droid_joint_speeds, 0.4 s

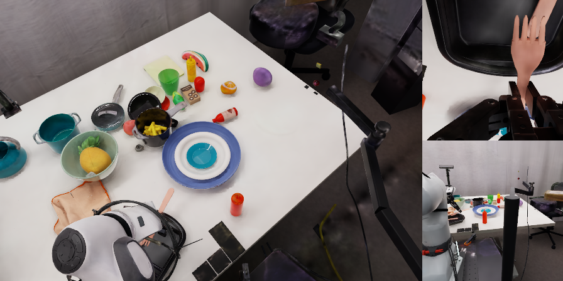R joints 92 40 -74 -154 29 167 58, 452 -44 72, 21 -47 -86, 90 43 -1, 12. Camera 142 11 857, 43 -34 -83, -63 -78 -1

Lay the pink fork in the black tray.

[0.41, 0.00, -0.03, -0.08, 0.08, -0.14, 0.18, 1.00]
